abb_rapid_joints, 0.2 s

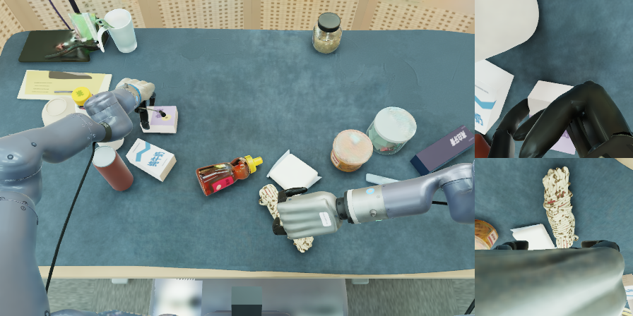R joints 74 -71 -24 -96 -119 58 -44, 271 -89 124, 35 4 -93, -45 88 -14, 69, tips -16 82 132, -24 141 143, -35 75 101, -46 77 80, -64 76 77. L joints -59 -97 -39 -39 -42 23 126, 538 285 29, -22 -18 -96, 97 6 -24, 60, tips 4 85 132, 17 136 147, 28 73 101, 37 82 77, 52 86 66. Camera 16 -3 872, 44 5 -90, 6 -100 -2
T_ROB_R: MoveAbsJ [73.7,-71.2,-23.8,-95.8,-118.5,58.2,-44.3], vmax, fine, tool0;
T_ROB_R: g_MoveTo 69.4;
T_ROB_R: Set_thumb [-16.1,82.4,131.8];
T_ROB_R: Set_index [-24.0,140.8,143.2];
T_ROB_R: Set_middle [-34.9,74.6,101.1];
T_ROB_R: Set_ring [-46.1,76.9,80.4];
T_ROB_R: Set_little [-63.9,75.9,77.2];
T_ROB_L: MoveAbsJ [-59.3,-96.9,-39.0,-39.2,-41.8,23.3,126.3], vmax, fine, tool0;
T_ROB_L: g_MoveTo 60.2;
T_ROB_L: Set_thumb [4.2,84.5,131.7];
T_ROB_L: Set_index [17.4,136.0,146.7];
T_ROB_L: Set_middle [28.5,72.7,100.6];
T_ROB_L: Set_ring [37.2,82.1,77.2];
T_ROB_L: Set_little [52.2,85.8,66.3];

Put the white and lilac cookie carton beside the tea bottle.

T_ROB_R: MoveAbsJ [74.6,-74.9,-24.2,-90.8,-120.6,58.7,-42.9], vmax, fine, tool0;
T_ROB_R: g_MoveTo 76.4;
T_ROB_R: Set_thumb [-16.0,83.3,131.1];
T_ROB_R: Set_index [-24.0,140.6,143.2];
T_ROB_L: g_MoveTo 15.7;
T_ROB_L: Set_thumb [4.2,84.2,132.1];
T_ROB_L: Set_index [17.4,135.9,146.7];
T_ROB_L: Set_middle [28.4,72.7,100.5];
